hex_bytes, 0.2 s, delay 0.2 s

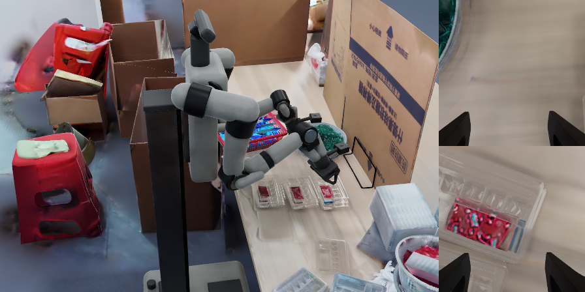R 401 1140 1459, 42 88 19, 44 -1 -90, 51. L 341 1149 1694, 47 88 3, 8 0 -100, 51. Base. Camera 1283, 0 56 83, 100 0 0

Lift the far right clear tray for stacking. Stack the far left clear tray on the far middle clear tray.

8078027F37FE80A7FA6D38008008008008008006AF800800800
